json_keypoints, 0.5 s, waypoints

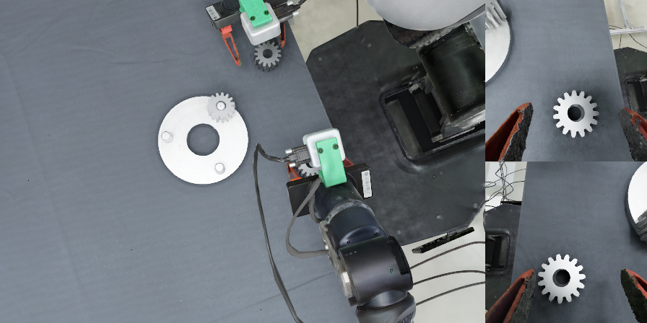R 156 -124 51, -3 63 -78, 100 1 -2, 61. L 151 74 56, -8 -64 -77, -99 13 0, 61. Camera 294 153 823, -6 -16 -99, -93 38 0
{"right": {"points": [159.2, -198.9, 143.9, 115.5, -124.2, 51.5, 196.5, -123.2, 49.5]}, "left": {"points": [160.5, 150.7, 148.2, 110.5, 79.5, 56.2, 190.8, 69.0, 56.3]}}

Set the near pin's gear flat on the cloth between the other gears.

{"right": {"points": [223.1, -151.1, 152.1, 196.1, -67.7, 60.5, 276.5, -81.9, 60.3]}, "left": {"points": [160.5, 150.7, 148.2, 110.1, 79.5, 56.2, 191.2, 68.9, 56.3]}}
